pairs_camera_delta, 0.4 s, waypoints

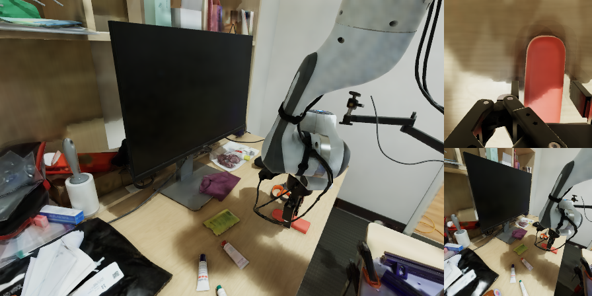R 213 219 698, -7 89 45, 58 -34 74, 59. Camera 507, 8 -89 -45

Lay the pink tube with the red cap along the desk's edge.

position x=-22 y=-45 z=-43 rotation rx=+1.2 ry=-16.5 rz=-9.3 grip=-13
